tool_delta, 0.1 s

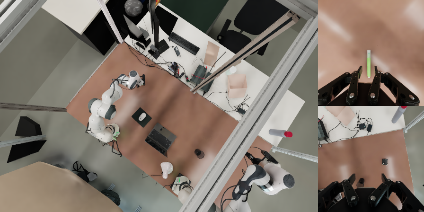R 748 1043 -338, 10 99 5, 69 -3 -72, 87. L -247 1462 407, 0 100 0, 5 0 -100, 43. Camera 1528, 0 100 9, 100 0 0

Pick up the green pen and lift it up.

L497498530500500500501
